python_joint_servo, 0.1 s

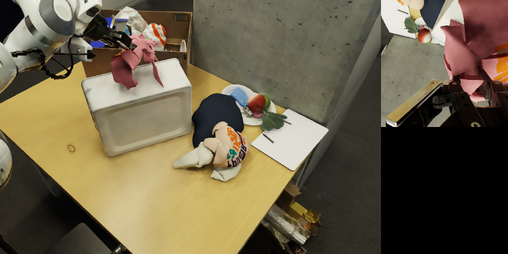R joints 55 34 -21 -70 -29 127 45, 705 444 448, 68 -16 -71, -4 97 -25, 30. Camera 223 -261 950, 51 47 -72, 68 -73 0
arm.servo_j([0.959, 0.597, -0.373, -1.215, -0.513, 2.224, 0.778])
arm.gripper.move(0.030)

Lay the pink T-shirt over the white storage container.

arm.servo_j([0.968, 0.583, -0.375, -1.265, -0.529, 2.257, 0.805])
arm.gripper.move(0.000)
